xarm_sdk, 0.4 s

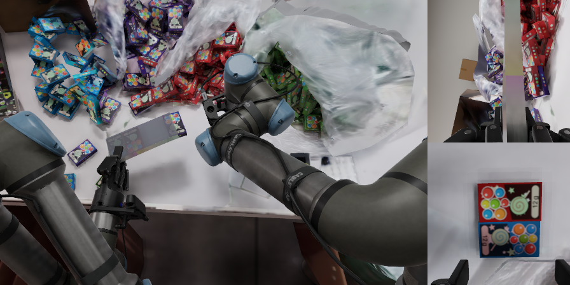R 579 -57 54, 1 -1 -100, 96 28 1, 87. L 486 262 125, 99 -13 -6, -8 -21 -97, 23. Camera 81 22 1023, 43 -1 -90, -2 -100 0
right.set_servo_cartesian([579.0, -57.2, 54.2, 179.7, 0.4, 106.1])
right.set_gripper_position(847)
left.set_servo_cartesian([485.8, 262.0, 124.7, -93.3, -12.6, -96.6])
left.set_gripper_position(227)

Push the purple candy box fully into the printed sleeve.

right.set_servo_cartesian([579.6, -58.8, 11.2, 179.8, 0.5, 106.6])
right.set_gripper_position(836)
left.set_servo_cartesian([485.8, 262.0, 124.7, -93.2, -12.5, -96.6])
left.set_gripper_position(0)
